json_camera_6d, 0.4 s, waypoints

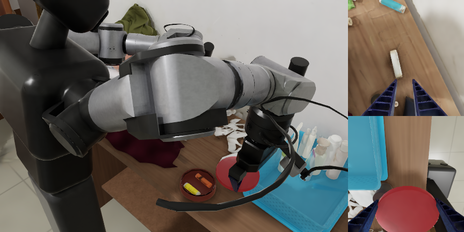R 183 152 798, -1 77 63, -68 46 -57, 95. L 28 -97 1277, -11 37 92, 92 -31 23, 28. Camera 790, 0 -77 -64
{"right": {"position": [0.183, 0.152, 0.798], "rotation": [0.735, 0.432, -0.522, -0.678, 0.462, -0.572], "gripper": 0.095}, "left": {"position": [0.028, -0.097, 1.277], "rotation": [-0.373, -0.874, 0.311, 0.922, -0.310, 0.231], "gripper": 0.028}}

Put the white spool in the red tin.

{"right": {"position": [0.183, 0.152, 0.798], "rotation": [0.735, 0.432, -0.522, -0.678, 0.462, -0.572], "gripper": 0.080}, "left": {"position": [0.010, -0.099, 1.287], "rotation": [-0.454, -0.854, 0.254, 0.874, -0.371, 0.314], "gripper": 0.029}}
